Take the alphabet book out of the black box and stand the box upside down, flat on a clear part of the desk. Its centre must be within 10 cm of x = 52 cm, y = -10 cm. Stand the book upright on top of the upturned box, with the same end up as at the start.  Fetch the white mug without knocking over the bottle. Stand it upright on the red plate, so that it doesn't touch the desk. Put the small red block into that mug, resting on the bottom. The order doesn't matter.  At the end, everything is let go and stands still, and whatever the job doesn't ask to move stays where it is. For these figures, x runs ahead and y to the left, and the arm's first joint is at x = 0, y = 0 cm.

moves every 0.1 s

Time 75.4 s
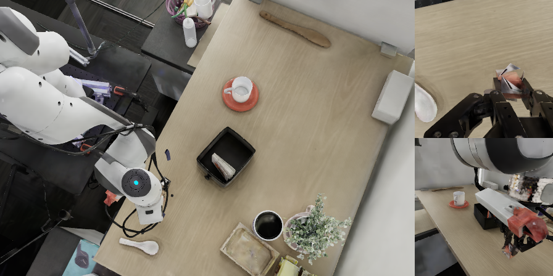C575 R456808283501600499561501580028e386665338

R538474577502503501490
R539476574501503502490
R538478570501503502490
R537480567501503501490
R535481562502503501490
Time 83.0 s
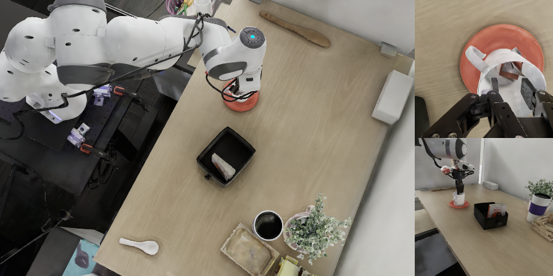C575 R527809378501600499567500574034e425683355

R488447473500501501500
R477455449501502502512
R469467431501502503512
R461479421502501503516
R458486419502500503507
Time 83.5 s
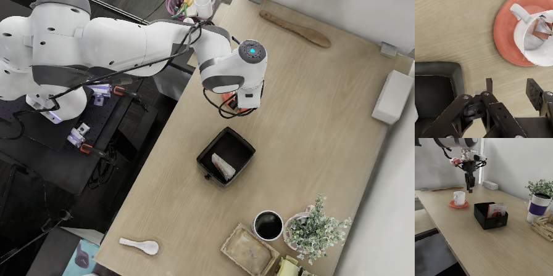C575 R525797356502600498571500571050e417677350

R457487421503500503512
R459485424502500502505
R460482426
R461481427502499502500
R463482434
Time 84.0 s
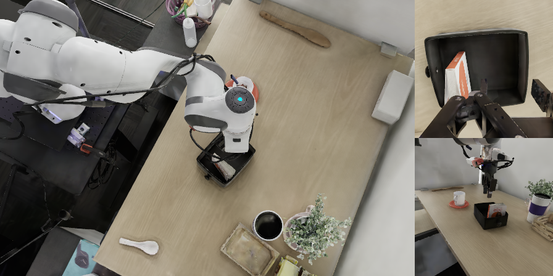C575 R515793323501600498573500569059e409674343

R465484441502499502500e480488498
R471488458502499502500e485490501
R477490473503499502500
R484491490503498502500
R488491500503498501500
